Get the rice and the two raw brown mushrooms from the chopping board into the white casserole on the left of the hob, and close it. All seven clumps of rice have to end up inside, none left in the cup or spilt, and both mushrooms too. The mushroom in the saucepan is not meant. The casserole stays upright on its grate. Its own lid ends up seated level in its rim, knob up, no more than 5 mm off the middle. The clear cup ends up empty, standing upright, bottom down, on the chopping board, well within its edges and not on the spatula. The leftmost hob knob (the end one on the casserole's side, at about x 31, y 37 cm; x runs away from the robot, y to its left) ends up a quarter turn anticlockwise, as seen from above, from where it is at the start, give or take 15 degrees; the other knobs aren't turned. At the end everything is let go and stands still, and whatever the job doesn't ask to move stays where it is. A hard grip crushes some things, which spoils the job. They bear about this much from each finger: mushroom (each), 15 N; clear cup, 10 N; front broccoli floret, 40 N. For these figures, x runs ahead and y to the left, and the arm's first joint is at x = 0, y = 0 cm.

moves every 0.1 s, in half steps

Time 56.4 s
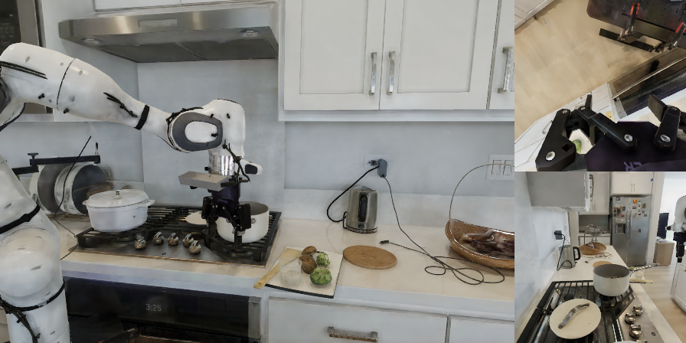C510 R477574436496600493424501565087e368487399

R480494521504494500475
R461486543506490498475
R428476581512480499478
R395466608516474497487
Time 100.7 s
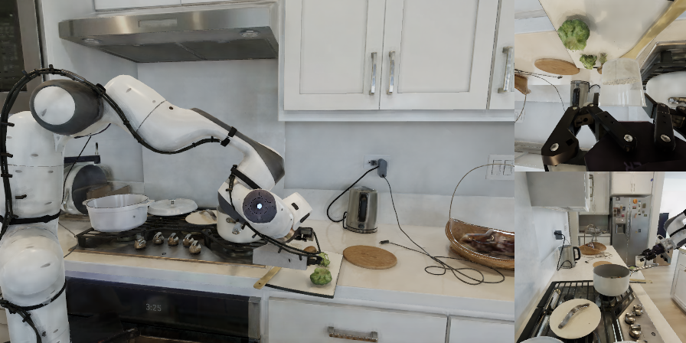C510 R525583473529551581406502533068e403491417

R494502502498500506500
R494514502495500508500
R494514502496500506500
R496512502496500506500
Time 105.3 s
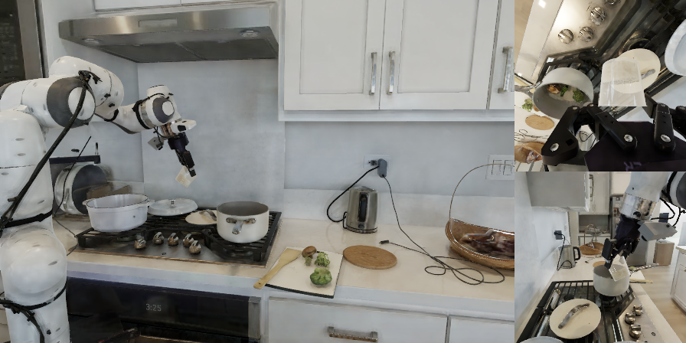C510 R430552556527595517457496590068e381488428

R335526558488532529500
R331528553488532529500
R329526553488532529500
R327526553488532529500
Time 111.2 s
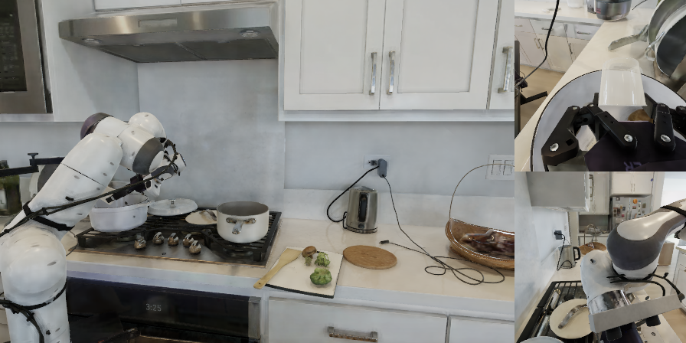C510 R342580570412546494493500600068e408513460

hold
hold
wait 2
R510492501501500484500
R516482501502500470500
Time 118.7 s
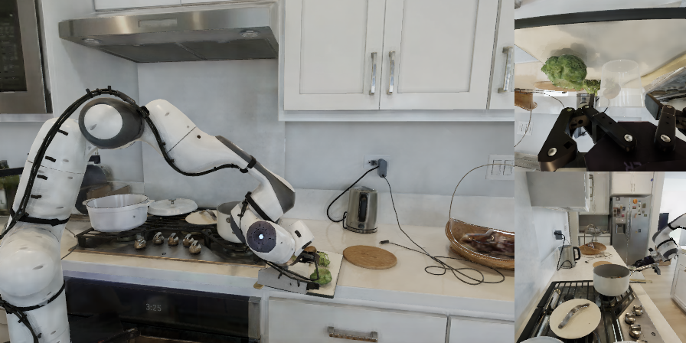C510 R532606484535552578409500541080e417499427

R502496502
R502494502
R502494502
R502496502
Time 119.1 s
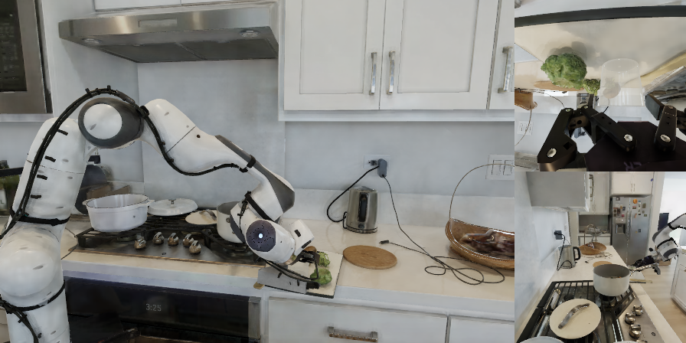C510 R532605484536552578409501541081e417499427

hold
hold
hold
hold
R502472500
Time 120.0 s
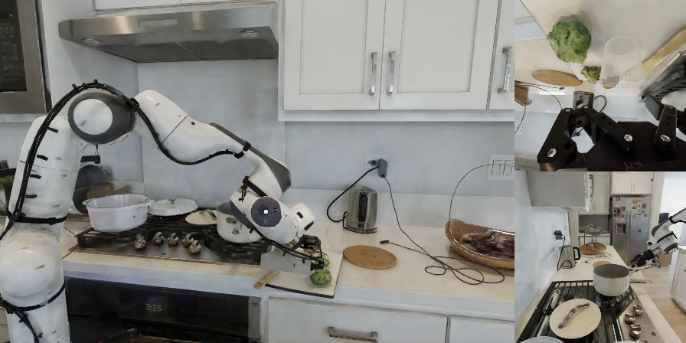C510 R532595485532559574407505536081e412497426

R518452552450482502500
R524490556442480502500
R530516556440478501500
R538530555438478501500
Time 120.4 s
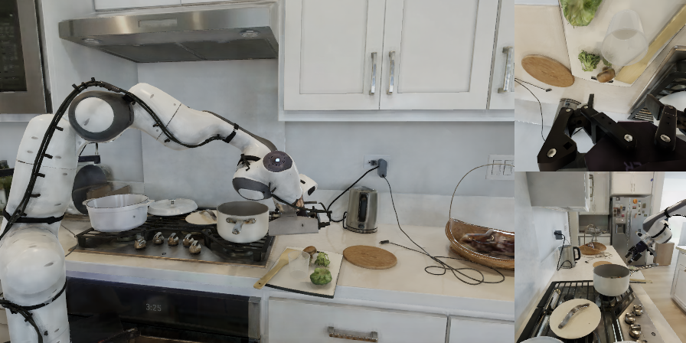C510 R532588494524578558403515519081e410496429

R544536554436480503500
R544536554435480505500
R544534554435478505500
R544532552435478505500
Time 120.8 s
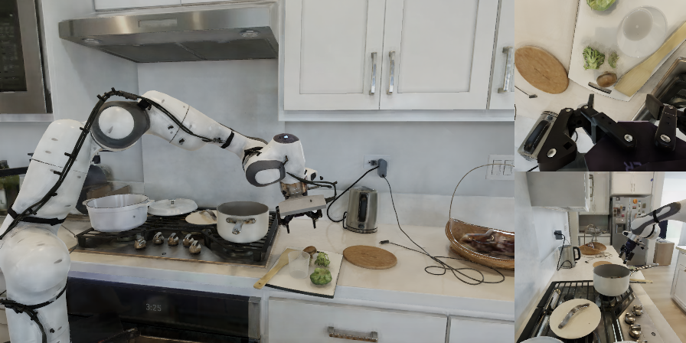C510 R536590502519593533402520500081e414503439

R544532550433478505500
R541532541442484504500
R538530533450488502500
R531528518466494503500
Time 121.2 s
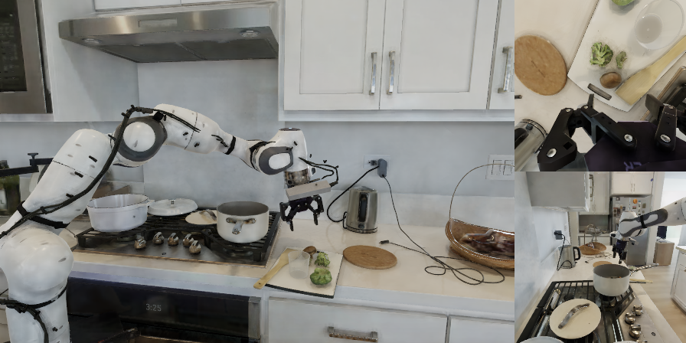C510 R539591509517598509403518484081e420512450

R524526506480500504500
R516522495488502505500
R509518491492504505500
R503516490494504506500
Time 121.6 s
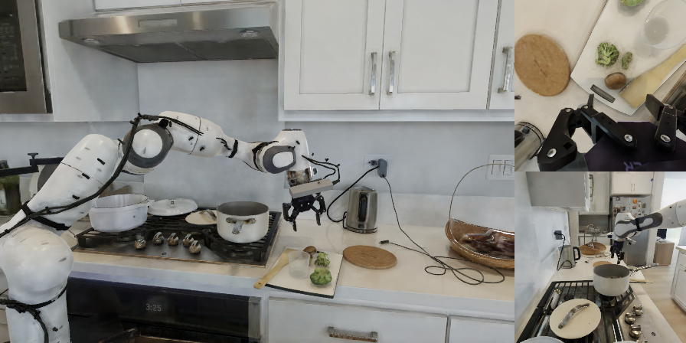C510 R541592510517598505403518482081e423517453

R501516490496504506500
R500516494496504504500
R502514496
R500508500
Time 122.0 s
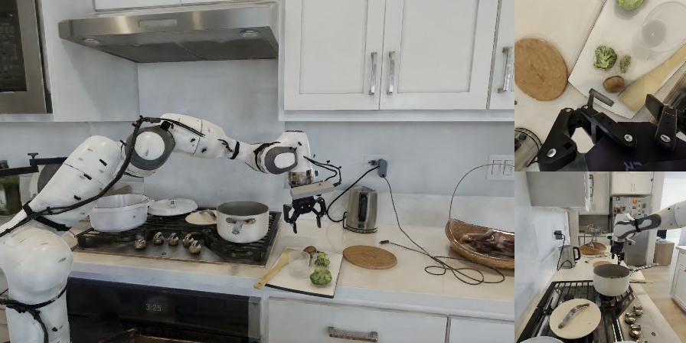C510 R542594509515599502403515483081e424519453

hold
hold
R498496500
hold
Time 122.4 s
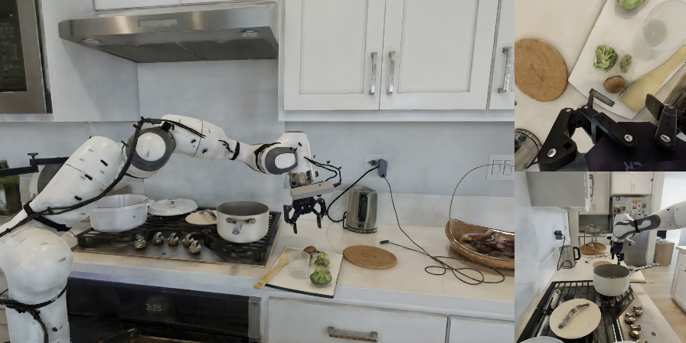C510 R542594509515599502403515483081e424519454

hold
hold
hold
hold
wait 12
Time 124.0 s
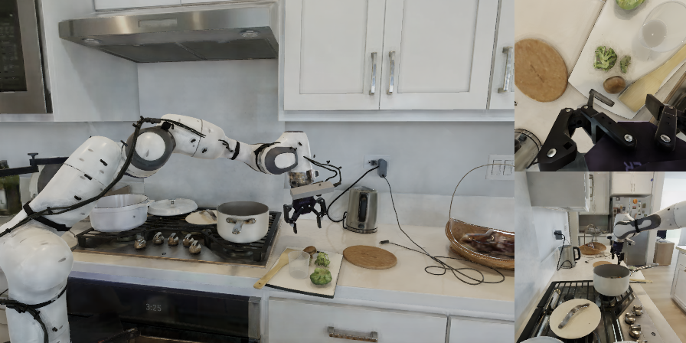C510 R542594509515599502403515484081e424519454

hold
hold
R504530502500498500488
R510558503502498500488
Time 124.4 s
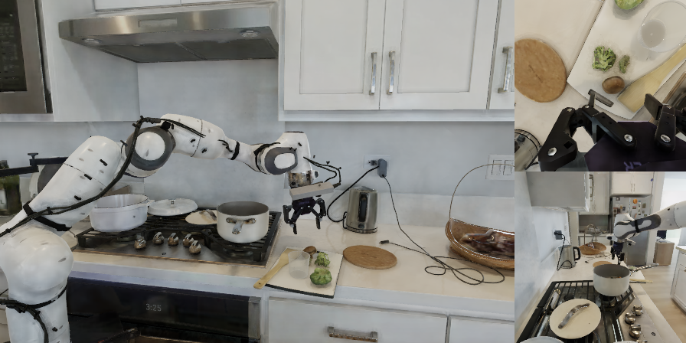C510 R541595509514599502402514484073e424519454

R516580503502498500491
R525594508
R529584508
R531568510504496496500
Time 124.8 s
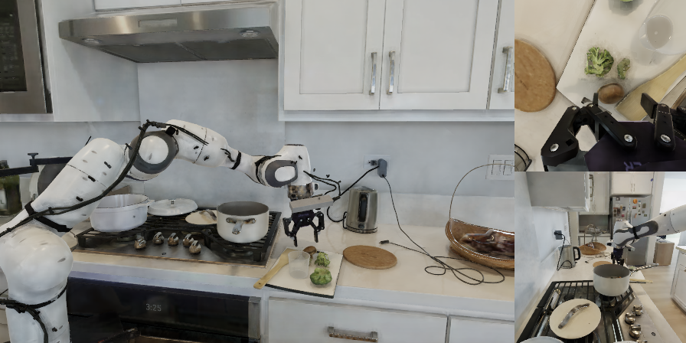C510 R541606508513599500402513484069e425522455

R529552510504496496500
R527542512506496496500
R527540512506498496500
R525540512506498496500
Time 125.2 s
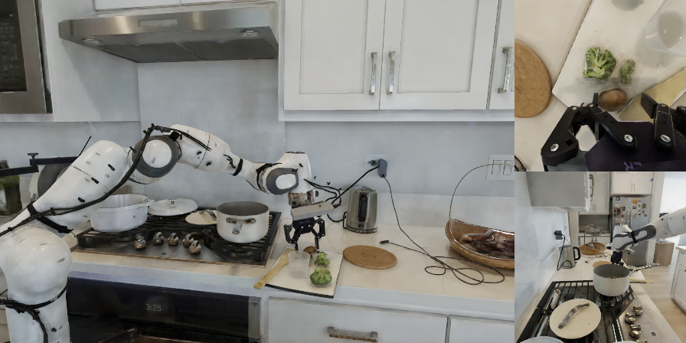C510 R542612508514599500402513483069e426524456

R525534512506498496500
R523526512506498496500
R521518512506498496500
R521512512506498498500
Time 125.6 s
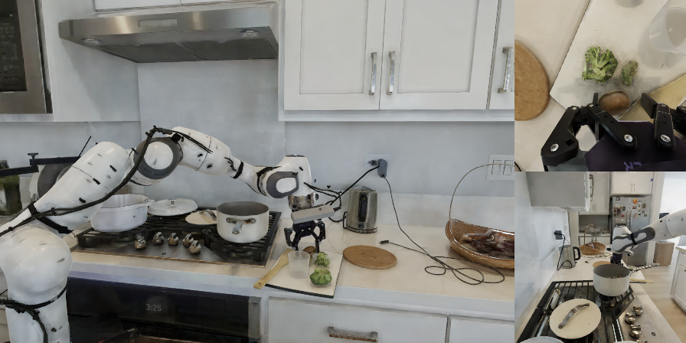C510 R542614508514599500402514483069e427525456

R521512510508498499500
R521510510506498498500
R519510509506498498500
R515508509
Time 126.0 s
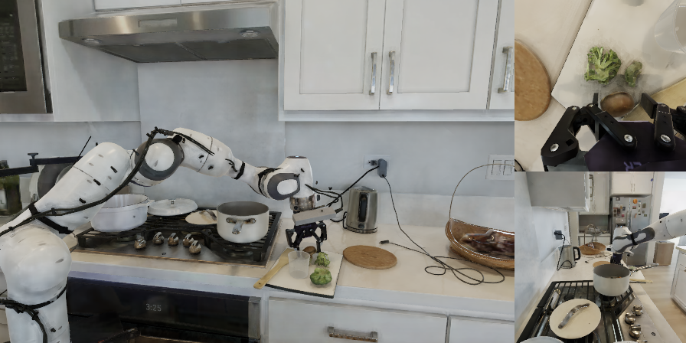C510 R544615508514599502403514483069e428526456

R511504509
R506502506
R504498504
hold
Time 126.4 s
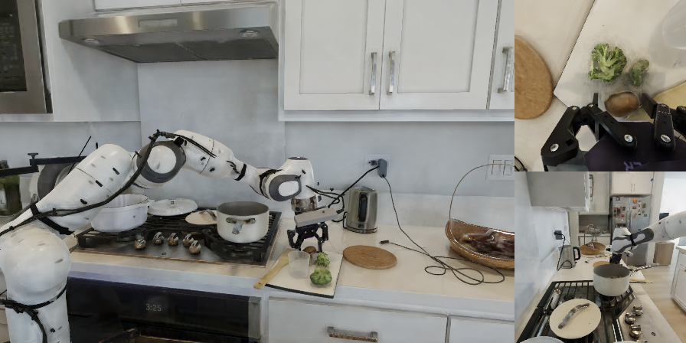C510 R545615510515599503403515482069e429527456

hold
R496498498
R496500498
R496500498
R496500498
R496500498
R496500498
R496500498
R496500498
R496500498
R496500498
R496500498
R496500498
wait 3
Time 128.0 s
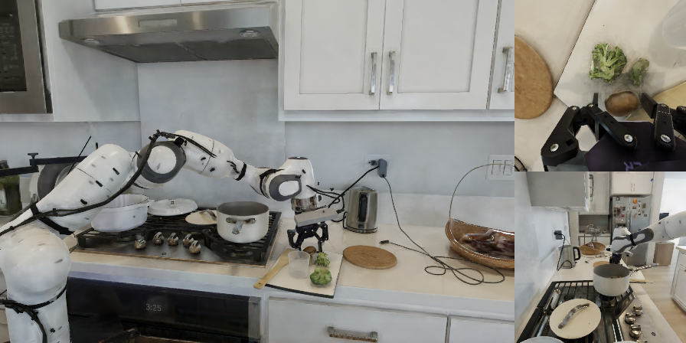C510 R545615510514599503403515482069e429528456

R498500498500500500487
R498500498500500500487
R498500498500500500490
hold
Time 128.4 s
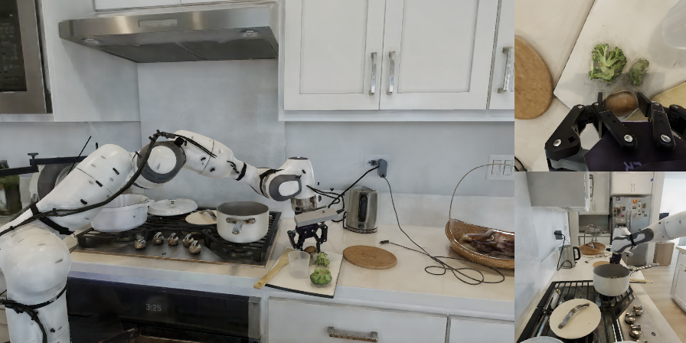C510 R545616510514599503403515482056e429527456

hold
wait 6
R500498502500500498495
R500498502500500498495
hold
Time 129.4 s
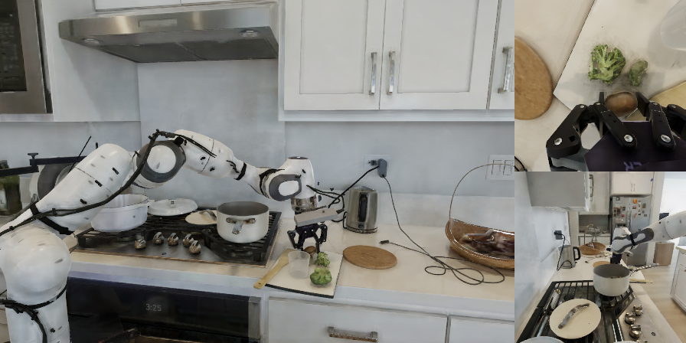C510 R545615509514599503403514483052e429527456

hold
hold
hold
hold
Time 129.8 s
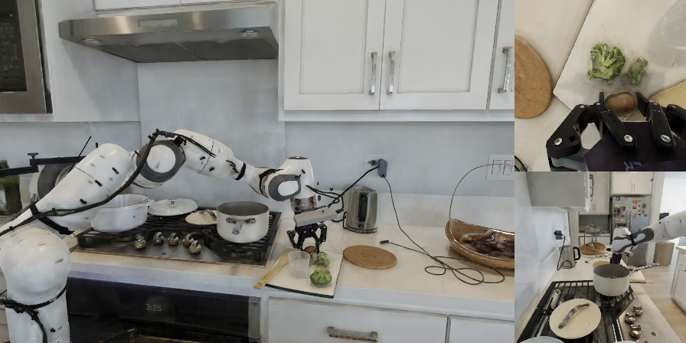C510 R544615510515599503403515482052e428527456

hold
hold
hold
R498480496
R494460496
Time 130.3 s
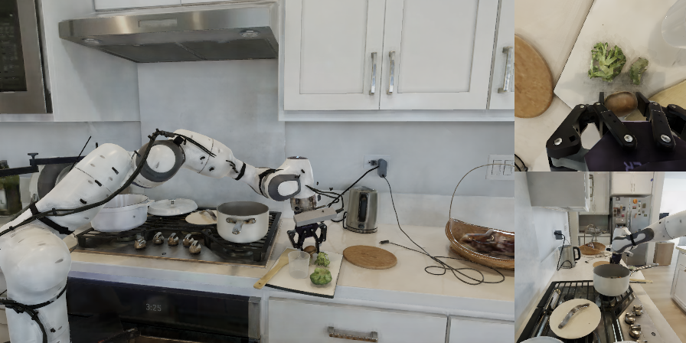C510 R545615510515599503403516482052e428526456

R490430495
R483406493
R479408488
R477420486496502504500
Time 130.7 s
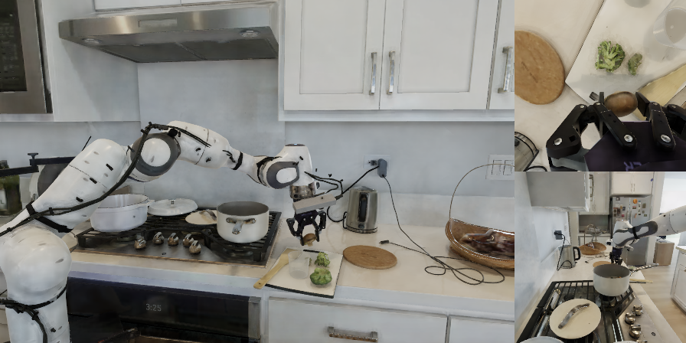C510 R544602511517598505403518481052e426522454

R483452487496504506500
R487480487494504506500
R491498487494504504500
R495506490494504504500
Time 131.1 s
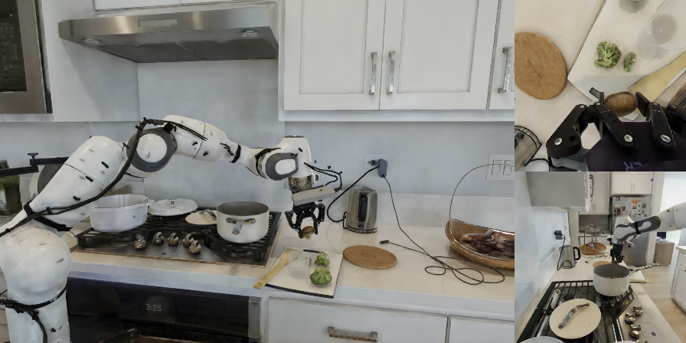C510 R542598510516599505403517481052e425519453

R497506490494504504500
R497502492494504502500
R500500494
hold
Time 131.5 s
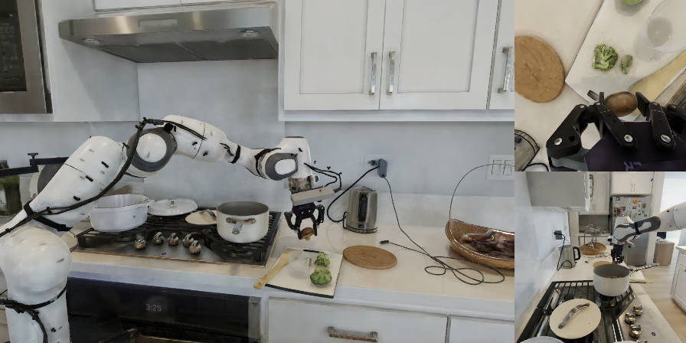C510 R542598509515599503403515482052e425519453

hold
hold
R506500500
R506500502
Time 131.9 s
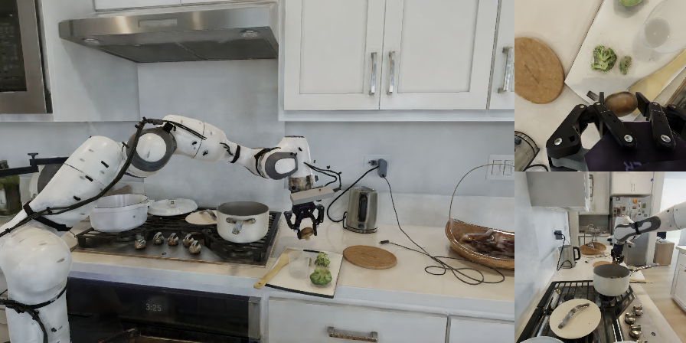C510 R541598509515599503403515483052e424519453

R506502502
R504504502
R504504502
hold
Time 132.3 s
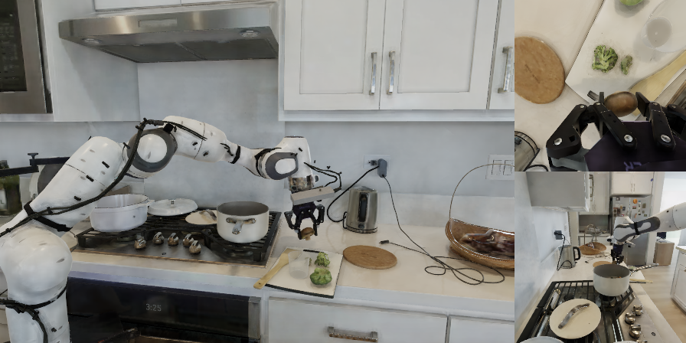C510 R542598509515599502403515482052e425520453

hold
hold
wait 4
R487472491502500502500
R475444484502500504500
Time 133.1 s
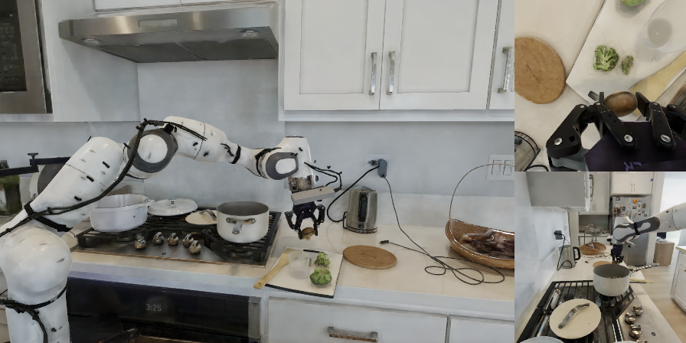C510 R542597509515599502403515483052e424519453

R452398472503500508500
R433358463505500510500
R406338465505500510500
R384336469507500513500
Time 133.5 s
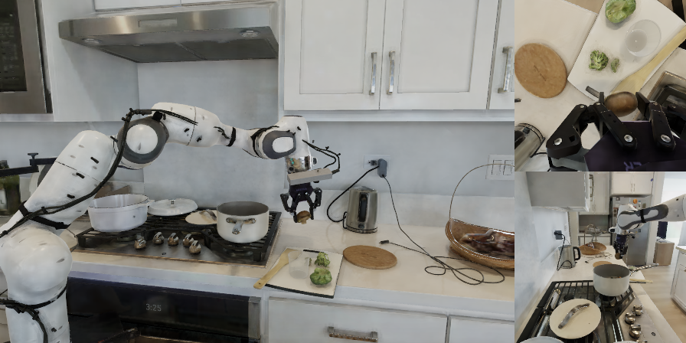C510 R536578505511599503402512483052e420512448

R352368489507498513500
R327404505507498515500
R308448525505498514500
R296478539505498514500
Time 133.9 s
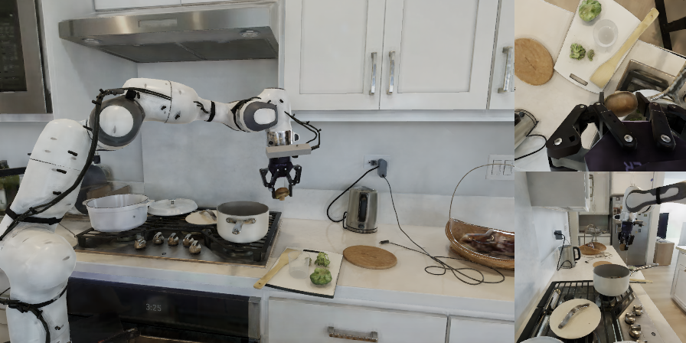C510 R515561507506600505401507484052e408500441

R292496546505498514500
R292502546505498512500
R296502545505498512500
R300500543507498511500
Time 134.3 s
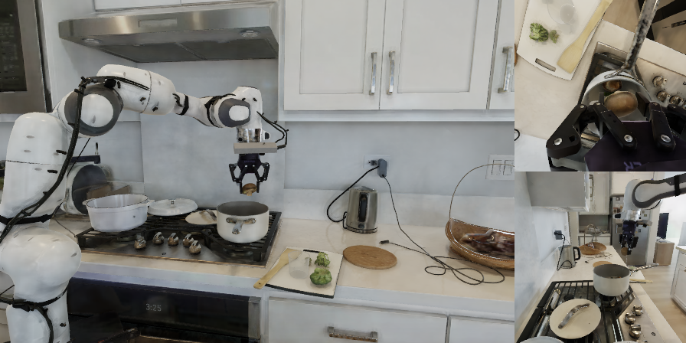C510 R487560516499600506401500484052e397493433

R304500541507498509500
R306502541507498509500
R310504544510498507500
R314506546510498507500
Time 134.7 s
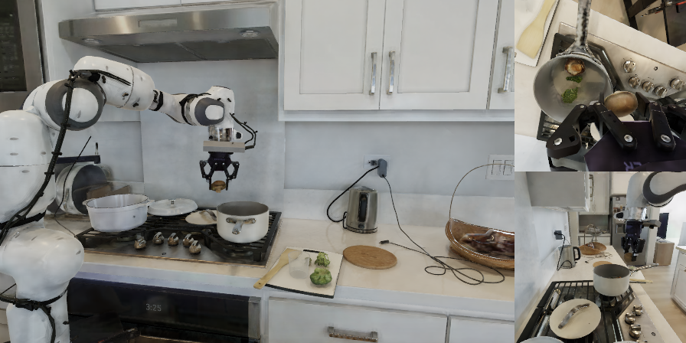C510 R460559524492599507402494484052e389489426

R316508548510498507500
R318508552510500507500
R317510554511500509500
R317510558511500511500
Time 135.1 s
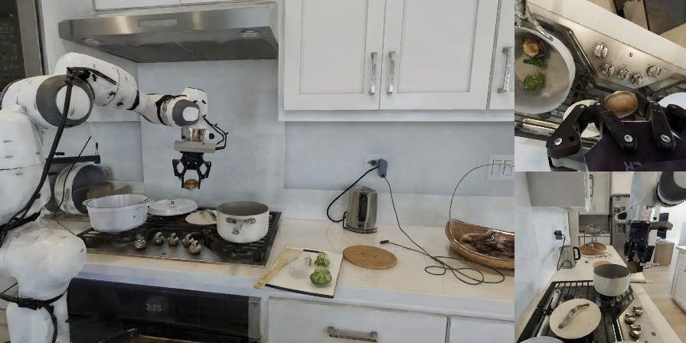C510 R433560533489599507402490483052e384487422

R317510558511502511500
R319510558511502511500
R319508558513502511500
R321508559511502511500
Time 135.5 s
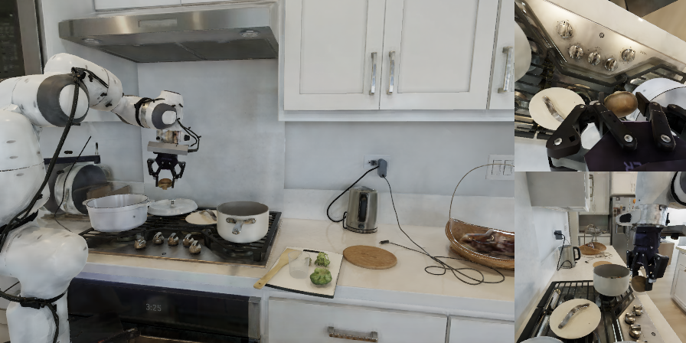C510 R406561543484598509402486483052e380487422

R323508557511502513500
R323508557511502513500
R325508561511502513500
R325512565509502513500
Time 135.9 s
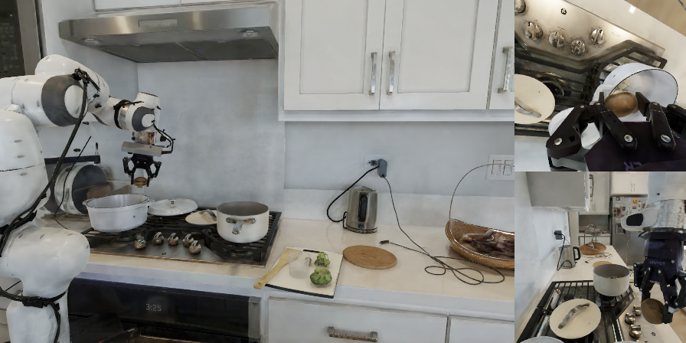C510 R380561550479597512403481483052e377487423

R333524565509502513500
R338534568507502513500
R371562562507502511500
R399586557505502508500
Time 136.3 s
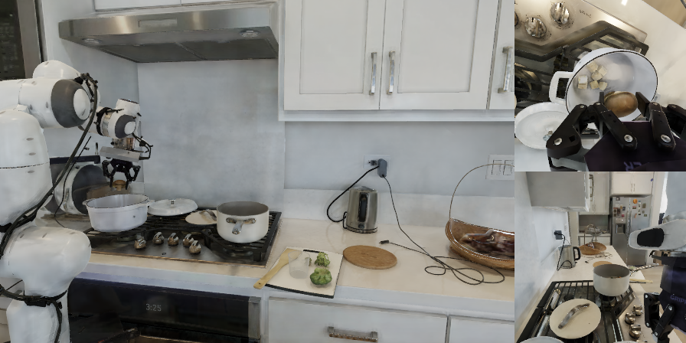C510 R357566558475596514404478482052e375488429

R432606547504502506500
R451616538504502504500
R458620531504502504500
R458616525506502504500
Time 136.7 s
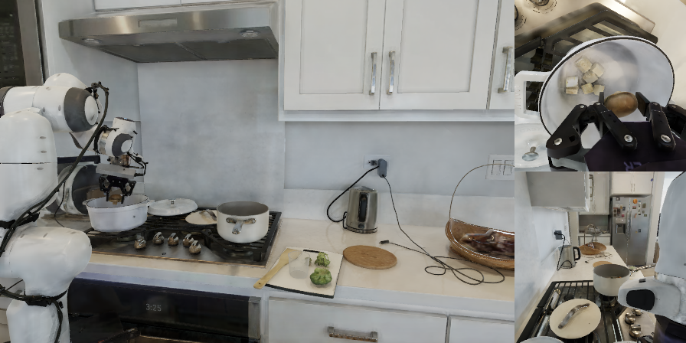C510 R350584564475596514404477483052e374491438

R460598519506500504500
R465580515506500504500
R471560512506500504500
R473550510506500502500
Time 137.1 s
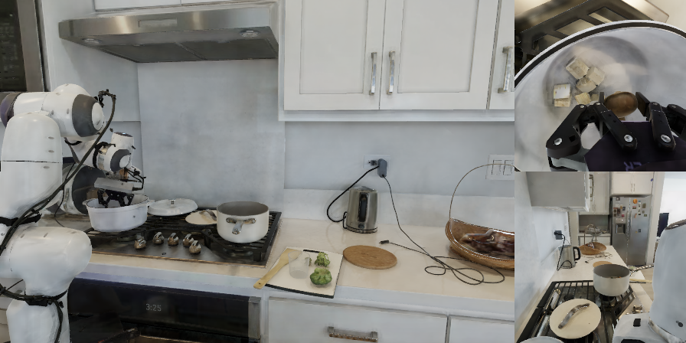C510 R347596566474596514404477483052e374494445

R479530506506500502500
R484516503506500502500
R488506501506500502500
R490500499506500502500
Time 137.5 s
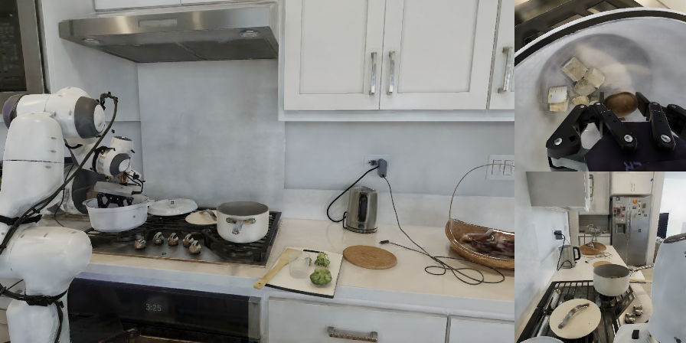C510 R346599567474596514404477483052e374495446

R490500499506500502500
R490500497
R492500493
R496498494
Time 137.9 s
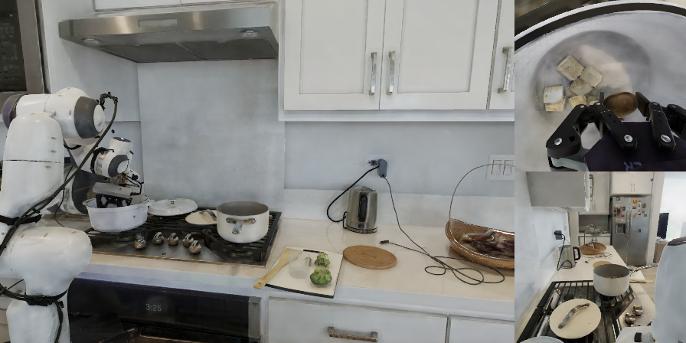C510 R344600567473595516404476483052e373494446

R500496494
R502494494
R502496496
R502498498
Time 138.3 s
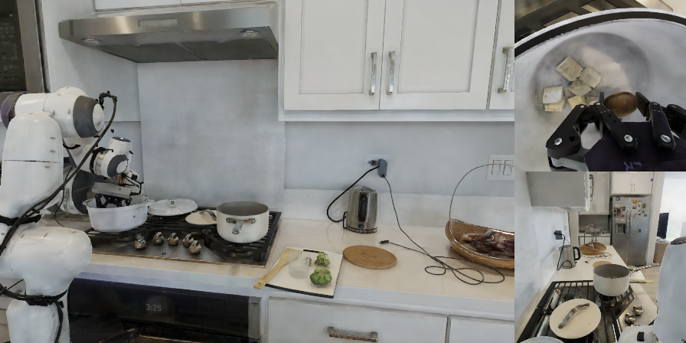C510 R344599567473595516405476482052e373494446

hold
hold
hold
R502502502500500500510
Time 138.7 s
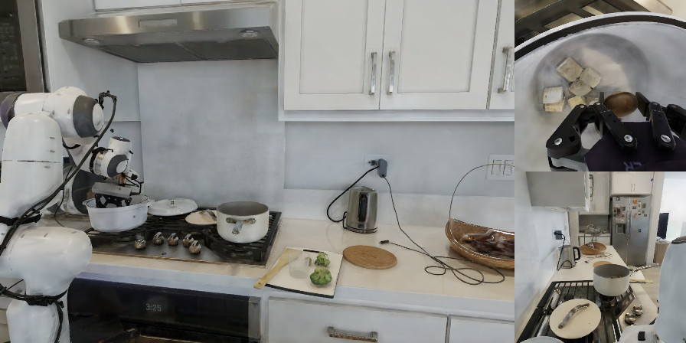C510 R344599566473595516405476482052e373494445

R502500502500500500510
R502500502500500500508
hold
hold
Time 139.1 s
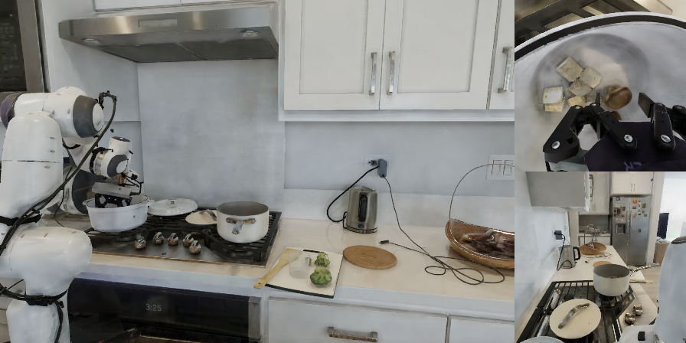C510 R344599566473595516405476482062e373494445

hold
hold
R508474497
R515448493
R527402484
